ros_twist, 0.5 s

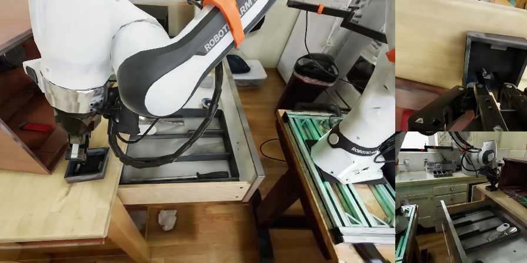R 740 136 41, 31 6 -95, -22 97 -1, 16. Camera 494 381 414, -3 -67 -74, -100 -2 6

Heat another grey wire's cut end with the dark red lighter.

twist: {linear: {x: 0.033, y: -0.077, z: 0.053}, angular: {x: 0.06, y: -0.42, z: -0.31}}
gripper: {position: 0.048}
